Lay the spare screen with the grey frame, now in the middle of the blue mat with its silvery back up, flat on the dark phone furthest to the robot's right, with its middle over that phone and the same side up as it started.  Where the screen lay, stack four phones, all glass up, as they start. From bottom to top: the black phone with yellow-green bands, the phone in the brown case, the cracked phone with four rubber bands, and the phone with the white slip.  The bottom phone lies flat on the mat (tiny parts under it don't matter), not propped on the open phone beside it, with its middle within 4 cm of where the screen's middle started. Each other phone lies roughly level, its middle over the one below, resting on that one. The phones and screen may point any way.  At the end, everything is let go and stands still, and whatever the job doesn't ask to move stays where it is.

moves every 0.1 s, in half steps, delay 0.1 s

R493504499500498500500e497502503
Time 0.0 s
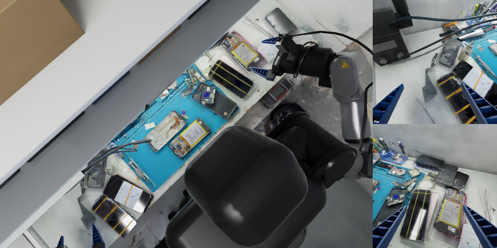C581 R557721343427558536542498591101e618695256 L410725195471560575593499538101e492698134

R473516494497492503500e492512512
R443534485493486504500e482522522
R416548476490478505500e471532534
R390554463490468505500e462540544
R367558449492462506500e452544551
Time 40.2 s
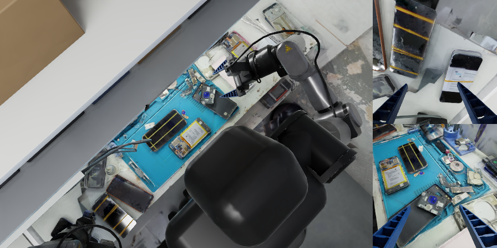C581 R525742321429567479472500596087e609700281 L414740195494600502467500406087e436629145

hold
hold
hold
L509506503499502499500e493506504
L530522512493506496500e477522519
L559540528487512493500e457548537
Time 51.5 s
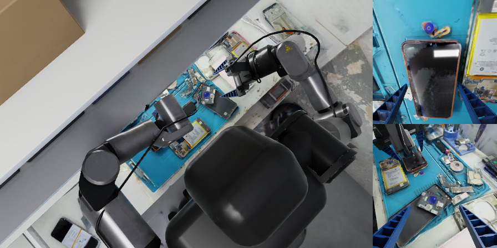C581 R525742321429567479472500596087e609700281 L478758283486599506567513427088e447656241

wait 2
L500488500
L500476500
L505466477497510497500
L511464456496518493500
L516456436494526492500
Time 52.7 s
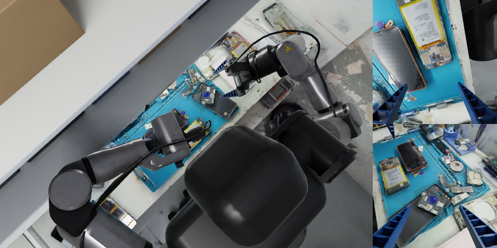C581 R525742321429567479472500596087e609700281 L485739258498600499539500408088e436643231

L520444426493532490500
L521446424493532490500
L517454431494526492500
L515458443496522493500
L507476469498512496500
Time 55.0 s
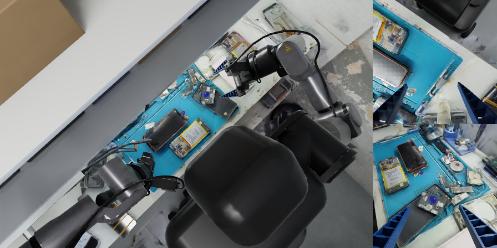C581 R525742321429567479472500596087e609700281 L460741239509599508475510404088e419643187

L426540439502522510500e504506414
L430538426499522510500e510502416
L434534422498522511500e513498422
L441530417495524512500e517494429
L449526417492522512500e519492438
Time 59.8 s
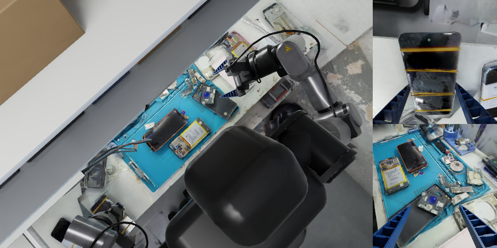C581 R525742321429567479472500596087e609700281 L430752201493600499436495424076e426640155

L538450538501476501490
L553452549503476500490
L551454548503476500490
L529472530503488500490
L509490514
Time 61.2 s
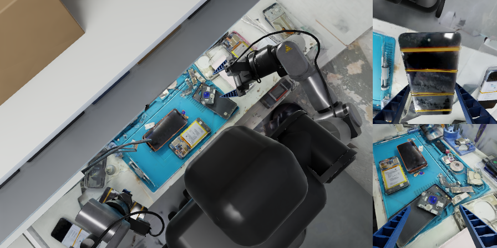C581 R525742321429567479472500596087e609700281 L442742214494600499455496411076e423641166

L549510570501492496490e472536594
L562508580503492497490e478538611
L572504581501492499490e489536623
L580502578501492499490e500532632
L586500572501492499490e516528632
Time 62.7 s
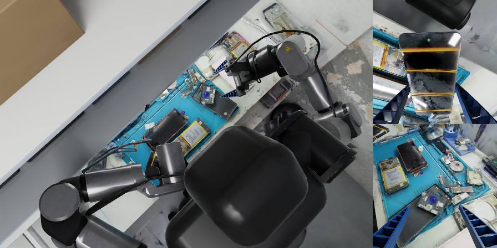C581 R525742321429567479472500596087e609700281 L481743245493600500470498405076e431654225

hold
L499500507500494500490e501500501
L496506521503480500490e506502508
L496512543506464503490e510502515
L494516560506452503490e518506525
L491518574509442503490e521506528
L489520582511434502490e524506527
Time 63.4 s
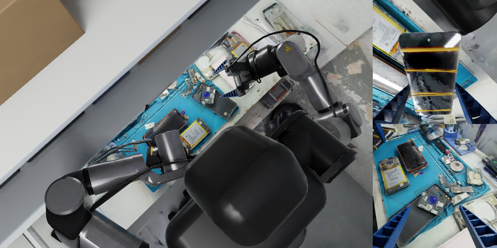C581 R525742321429567479472500596087e609700281 L480746257491600501506502400076e434655229

L489520585513432501490e527506530
L486518583513432501490e526504527
L486514574511438502490e526504527
L487512564510448501490e523504522
L490508548508460500490e518504516
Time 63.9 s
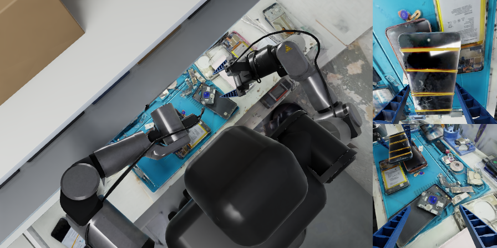C581 R525742321429567479472500596087e609700281 L476750277487599506559512420076e440656235

L492506529506476500490e510502510
L498504511503490500490e504502504
hold
hold
hold
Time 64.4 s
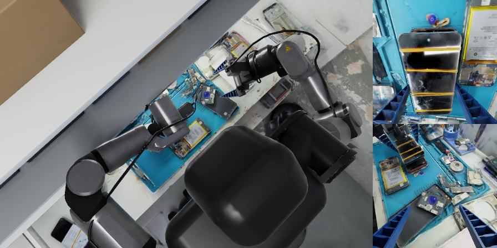C581 R525742321429567479472500596087e609700281 L475750280486599507568514428076e442657237

hold
L500504500
L500506500
L501506501
L501506501e509478508
L500508500e509474511
L496506502
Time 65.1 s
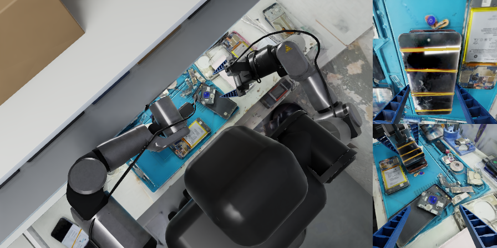C581 R525742321429567479472500596087e609700281 L476752280487599507568514428076e442656238

L497506500
L501506499
L500508500
L500508500
L500508500e506490505
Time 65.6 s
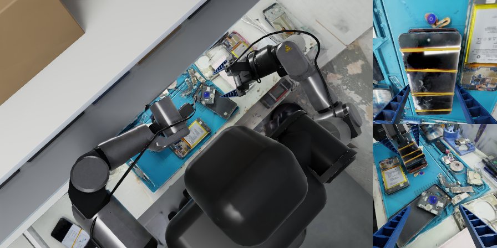C581 R525742321429567479472500596087e609700281 L475754280486599507568514428076e443654239

L500506500e507488507
L499504501
L500506500
L500500500
hold
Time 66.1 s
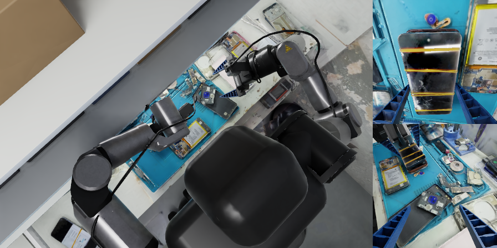C581 R525742321429567479472500596087e609700281 L476755281487599507568514428076e444653239

hold
hold
L500500500500500500514
L500500500500500500511
L500500500500500500508
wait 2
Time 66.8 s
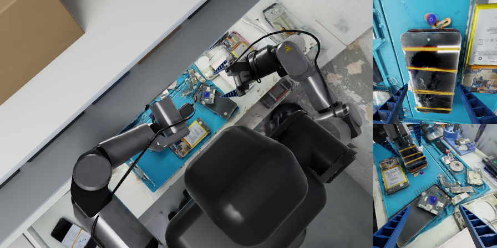C581 R525742321429567479472500596087e609700281 L476755281486599507568514428086e444652239

hold
L500488500
L500476500
L506462481499510499500
L511454461497520497500
L515442443497530497500
L518434434497534497500
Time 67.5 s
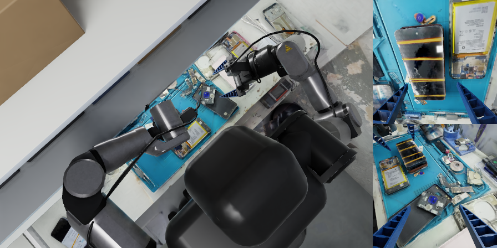C581 R525742321429567479472500596087e609700281 L478745273489599507558512420086e441646235

L520430431496536496500
L520430431497536494500e482432464
L519430433497534494500e486430462
L519430433496534496500
L518438443497530497500
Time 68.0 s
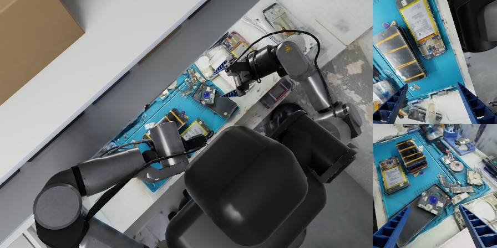C581 R525742321429567479472500596087e609700281 L484728255496600504530505405086e436632227

L514446450499526499500
L506470473500514497500
L500490494
hold
hold
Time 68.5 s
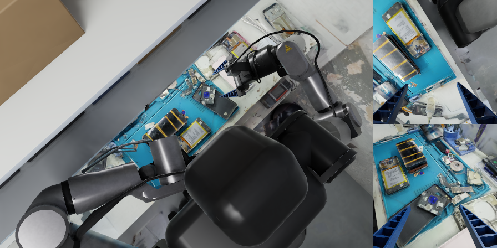C581 R525742321429567479472500596087e609700281 L485721249498600504520504402086e434627221

hold
L499500501500502500500e500500500
L490500502500504500500e494502492
L477502501501506499500e485504478
L466504498503510500500e476506464
L456508494504512498500e470510453
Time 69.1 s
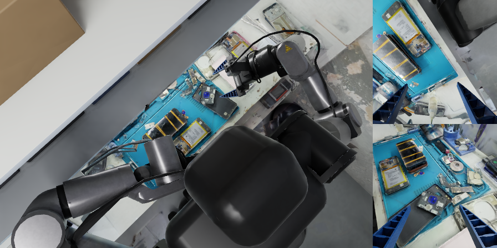C581 R525742321429567479472500596087e609700281 L481721249499600505515505401086e431628216

L449510490503514497500e467512439
L440512485501516499500e466514430
L434514477503516500500e469514422
L431516468503518500500e473514412
L428520460501520501500e478514406
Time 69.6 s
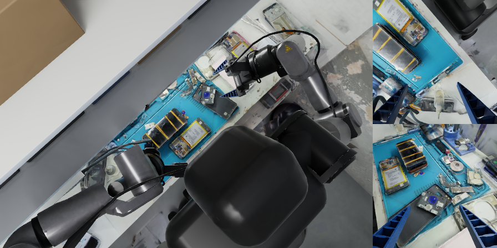C581 R525742321429567479472500596087e609700281 L466724245501600508498508400086e424630199

L429520453500518503500e485512404
L433520443499518504500e492510403
L436520437499520504500e502506401
L441522431497520503500e509504402
L447520428496518504500e517502409
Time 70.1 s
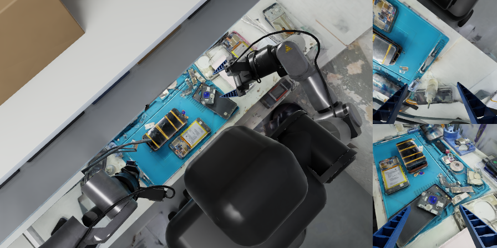C581 R525742321429567479472500596087e609700281 L449729231499600508478508403086e422632175

L455518428496516504500e521498416
L462514429494516503500e526496426
L469512433494514503500e526494434
L475510441496512504500e526494445
L483508451496510504500e523494458
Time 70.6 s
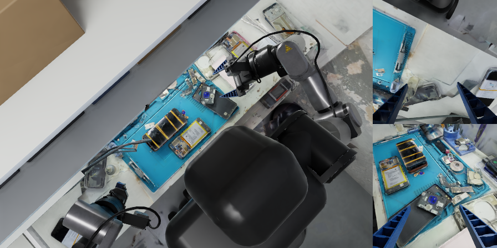C581 R525742321429567479472500596087e609700281 L440732215496600505463503407086e428632157

L487504464496508502500e517496470
L492502479e511498483
L497502492e504500493
hold
hold
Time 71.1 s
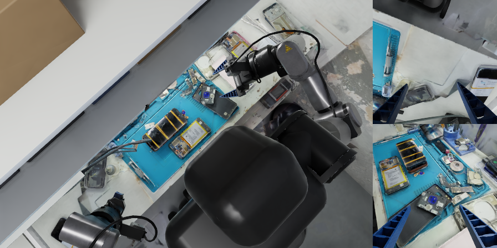C581 R525742321429567479472500596087e609700281 L438733210496600503460501408086e431631152

hold
hold
L497502500e500500500
L491508497500502497500e501502499
L484516493500502494500e501502496
L473524488498500493500e503504494
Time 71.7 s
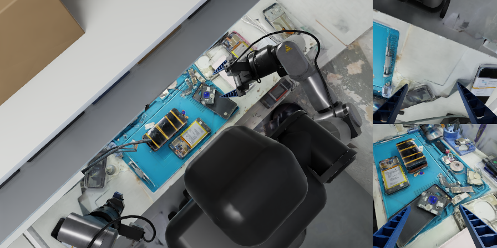C581 R525742321429567479472500596087e609700281 L436734210497600504459502409086e431631151

L463532481500502492500e503504491
L452536475501502493500e505504488
L444540464500500494500e507504487
L435540456501500496500e505504488
L427540446501502499500e507504487
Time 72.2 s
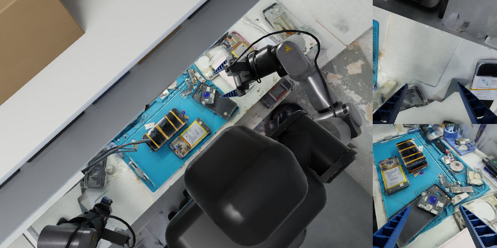C581 R525742321429567479472500596087e609700281 L423743204503600505455506411086e432632149

L424538435500502503500e508502488
L424536429499500507500e507502490
L425530425497500509500e507502490
L432524426497502509500e505500491
L443516433496502507500e504500493
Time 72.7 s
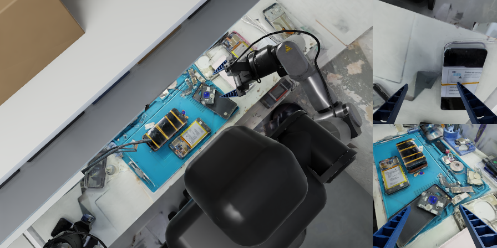C581 R525742321429567479472500596087e609700281 L404751187497600505451503413086e434633146

L458510445496502507500e504500496
L476506467e503500497
L492504485e501500499
L498502496
hold
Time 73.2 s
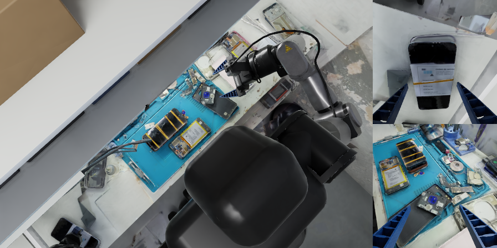C581 R525742321429567479472500596087e609700281 L398752180494600504450500413086e434633145

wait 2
L501506499
L501510499
L501512499
L499510499
L499508499
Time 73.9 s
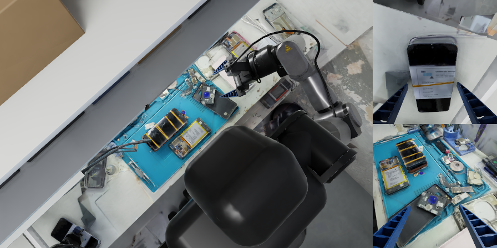C581 R525742321429567479472500596087e609700281 L398754180494600504451500413086e433633146

L500508500
L501508499
L501508499
L499508499
L499508499
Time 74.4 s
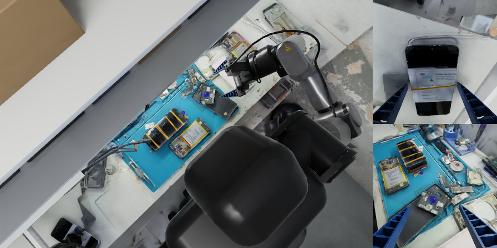C581 R525742321429567479472500596087e609700281 L398756180494600504451500413086e433634147

L499506499
L501506499
L500508500
L501508499500502500500
L499506499
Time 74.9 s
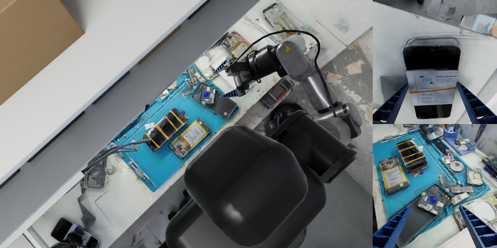C581 R525742321429567479472500596087e609700281 L398758180494600504450501413086e432635147

L500502497500502500477
L500500500500500500477
L501498499500500500486
L501498499500500500487
L500500500500500500487
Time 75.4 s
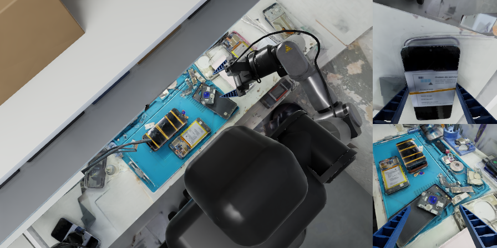C581 R525742321429567479472500596087e609700281 L398758180494600504450501414077e432635147

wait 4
L499488499
L499476499
L499456501
L499444504
L516446521500490500490
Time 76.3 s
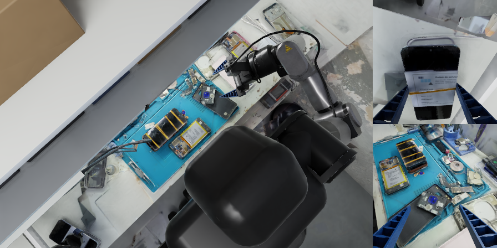C581 R525742321429567479472500596087e609700281 L398751179494600504450500413077e435632145

L537452534499478501490
L555448549497474500490
L563442553499470499490
L564438560500468500490
L563440556499468501490
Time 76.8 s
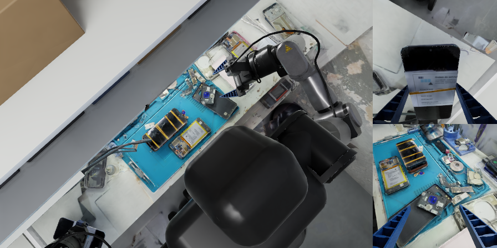C581 R525742321429567479472500596087e609700281 L412737189495600499476498403077e438628143

L555446549499474501490
L550454544499478501490
L526474527500488500490
L508490512
hold
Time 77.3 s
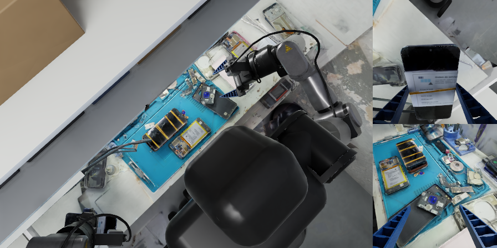C581 R525742321429567479472500596087e609700281 L422729197495600497493497400077e437628144

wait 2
L502500504e496502504
L508504515499500499490e486506512
L518510531498500496490e473514526
L526512546498500496490e463520539
L536516555497498494490e457524552
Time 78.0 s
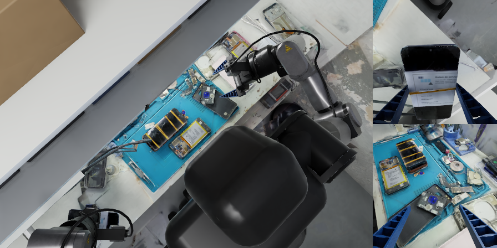C581 R525742321429567479472500596087e609700281 L425730202497600496494496400077e433630150

L545518564497500494490e451530567
L553520572497500494490e452534578
L563518576497500494490e452538592
L572516575496500496490e458540603
L579516574494500497490e467542612
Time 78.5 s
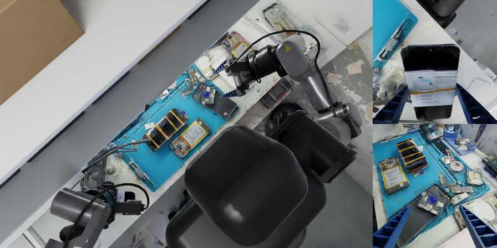C581 R525742321429567479472500596087e609700281 L439735219502600492497492400077e423639170

L587514571494500497490e477542618
L593510565e490542619
L594506558497500500490e503540617
L595504551e512538616
L592502542499502501490e522534611
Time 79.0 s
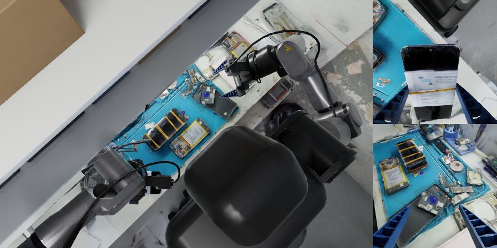C581 R525742321429567479472500596087e609700281 L462738235503599488500488401077e420649198

L587500532499502504490e529532601
L580500526e534528589
L571498517500502503490e534522572
L557498512e529516557
L543498510e523512540
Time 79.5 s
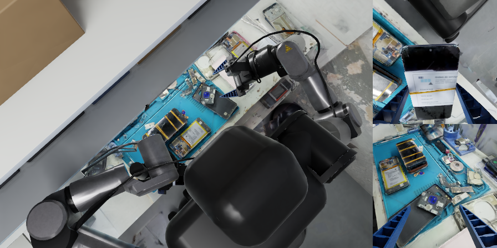C581 R525742321429567479472500596087e609700281 L482737240501599487500487401077e427655218

L524500506e515506522
L509500503e506502508
hold
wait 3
L500504511501492501490e503500506
L500512544504476504490e512500519
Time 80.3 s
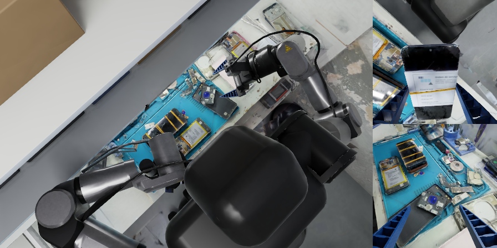C581 R525742321429567479472500596087e609700281 L484738241500599488502488401077e430656224

L499522584510458507490e524498536
L494530615515444511490e536498547
L487534631519436512490e543496554
L482532634520436513490e547496552
L476524623520444513490e546496548
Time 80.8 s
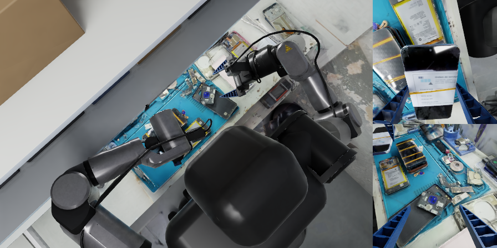C581 R525742321429567479472500596087e609700281 L482745269494600500550503414077e437656233

L478516600520456511490e538496535
L484510564513472507490e523496522
L492504526504490504490e510498510
L500500506
hold
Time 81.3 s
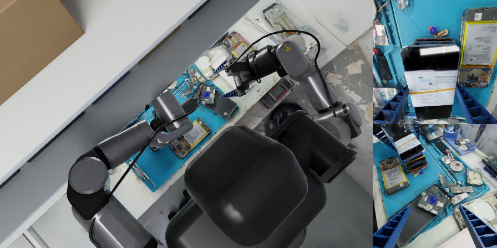C581 R525742321429567479472500596087e609700281 L479747283488599507567514427077e444655239

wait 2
L500502500
L500506500
L500508500
L500508500e506478505
L500508500e507474507
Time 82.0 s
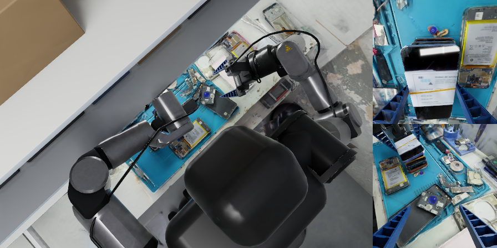C581 R525742321429567479472500596087e609700281 L479748283488599507567513427077e444655239

L497506500
L500508500
L503508500
L500508500
L500508500e504490504
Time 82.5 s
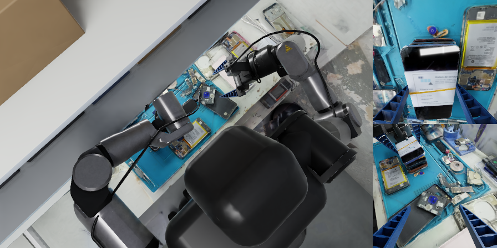C581 R525742321429567479472500596087e609700281 L479750283487599507567514427077e445652240

L500510500e504488504
L500506500
L500506500
L501506501
L500508500
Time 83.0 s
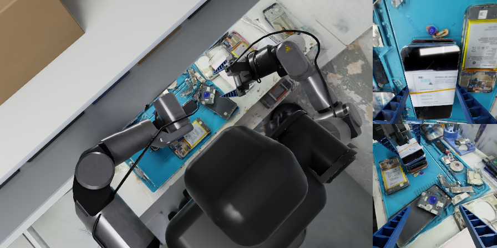C581 R525742321429567479472500596087e609700281 L479751283487599507567514427077e446652241

L500508500
L500508500
L500500500
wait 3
L500500500500500500514
L500500500500500500511
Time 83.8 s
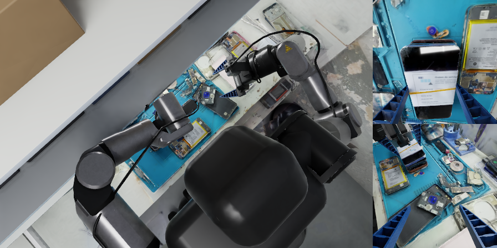C581 R525742321429567479472500596087e609700281 L479752283487599507567514427079e446652241

L500500500500500500508
hold
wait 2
L500488500
L500476500
L516458485
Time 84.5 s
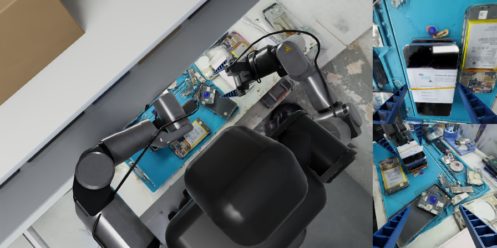C581 R525742321429567479472500596087e609700281 L479750283487599507567514427087e446650241

L531444469
L540438460
L537436463e511436500
L522462479e513454501
L504486498
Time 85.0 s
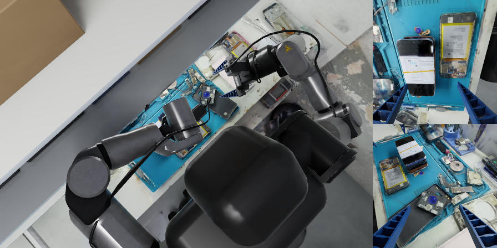C581 R525742321429567479472500596087e609700281 L487736275488599508567514427087e446641240

hold
hold
hold
hold
hold
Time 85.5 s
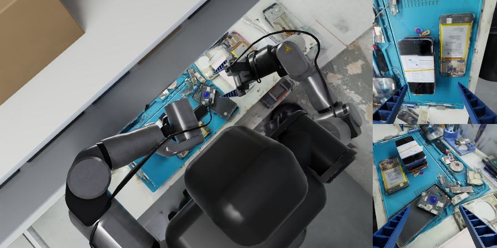C581 R525742321429567479472500596087e609700281 L486736275487599507567514427087e447639240

hold
hold
hold
hold
hold
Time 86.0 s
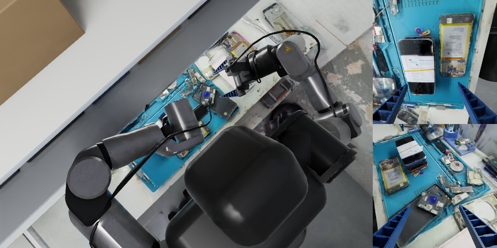C581 R525742321429567479472500596087e609700281 L486736275487599508567514427087e447639240

hold
hold
hold
hold
hold
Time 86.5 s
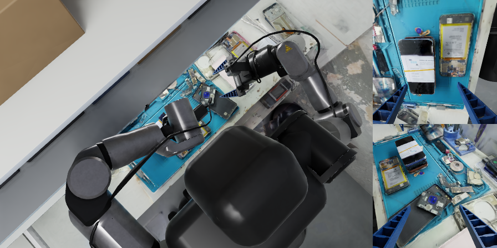C581 R525742321429567479472500596087e609700281 L486736275487599508567514427087e447639240

done
